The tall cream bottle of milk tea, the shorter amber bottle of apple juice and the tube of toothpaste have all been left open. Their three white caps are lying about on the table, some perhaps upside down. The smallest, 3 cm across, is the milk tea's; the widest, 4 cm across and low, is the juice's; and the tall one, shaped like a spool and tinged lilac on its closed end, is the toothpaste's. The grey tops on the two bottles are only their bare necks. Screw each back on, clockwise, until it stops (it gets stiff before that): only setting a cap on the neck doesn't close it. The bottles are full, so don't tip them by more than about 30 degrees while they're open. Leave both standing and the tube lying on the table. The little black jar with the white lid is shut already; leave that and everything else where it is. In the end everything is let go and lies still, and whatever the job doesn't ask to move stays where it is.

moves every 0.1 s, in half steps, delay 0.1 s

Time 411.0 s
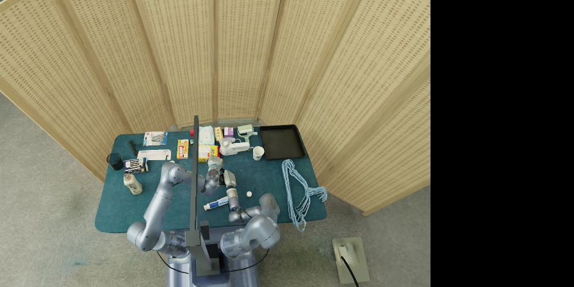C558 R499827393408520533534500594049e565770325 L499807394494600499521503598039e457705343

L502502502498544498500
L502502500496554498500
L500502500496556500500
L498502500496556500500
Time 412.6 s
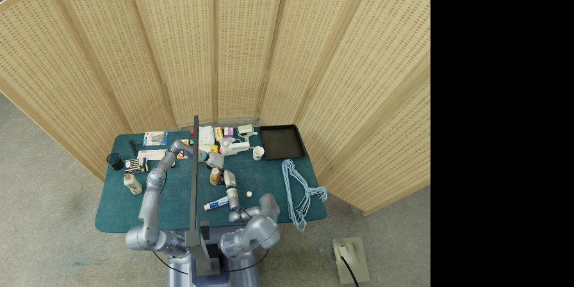C558 R499827393408520533534499594049e565770325 L498807395494600500600506494044e435729349

L503502488498502500515
Le496500500
L496500502e502504500
L496500506e510506499
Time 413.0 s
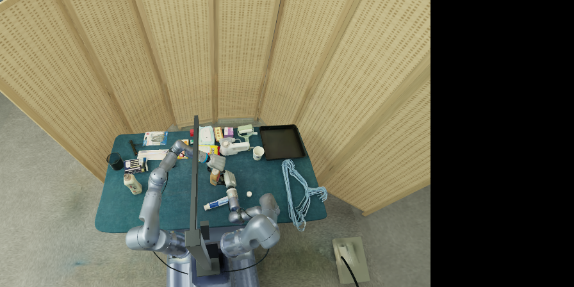C558 R499827393408520533534500594049e565770325 L499808394494600499600506493056e436730348

Le510506499
L504500496
hold
Le508504498
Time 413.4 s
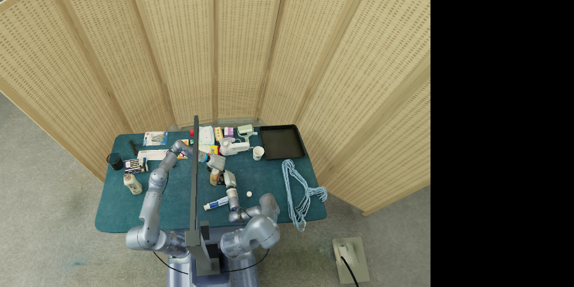C558 R499827393408520533534500594049e565770325 L499808393494600499600505492056e436730348

L498498504e510504499
Le510504499
hold
hold
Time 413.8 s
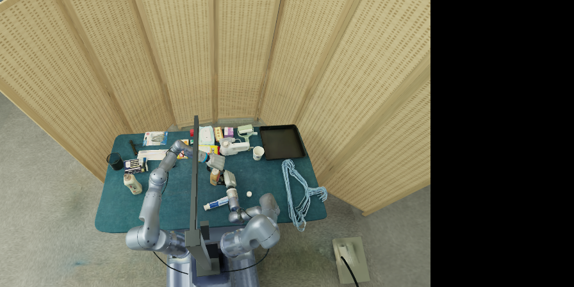C558 R499827393408520533534500594049e565770325 L499808394494600499600506493056e436730348

hold
R500498500500500500540 L502482498
R500498500500500500540 L502464498
R500498500500500500533 L494464508506488498500
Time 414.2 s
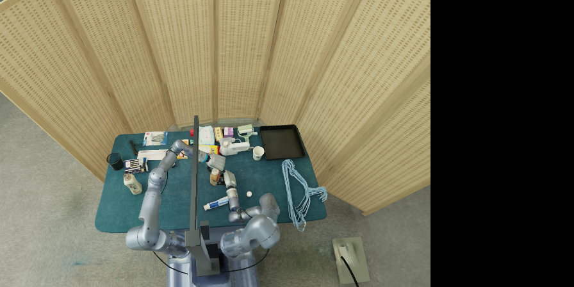C558 R499828393408521533534500594062e565770325 L499805393494600498600505492056e433728348

R498492502504500500510 L488478499508480496500
R500494502502500500505 L476478497514468495500
R516494497502496494500 L461470488521450489500
R534494492503494488500 L443464485525440485500
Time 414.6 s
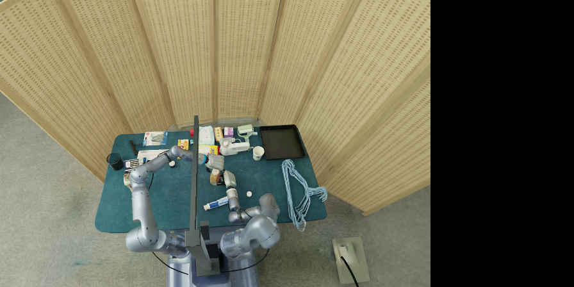C558 R500827392408522532533499595082e567768326 L497799389500600505599500513056e413719345

R549496486503488478500 L425468480525436481500
R551498485504484470500 L417470474525436477500
R551500487504482468500 L407480471521438471500
R545500486504480468500 L405484473520440467500
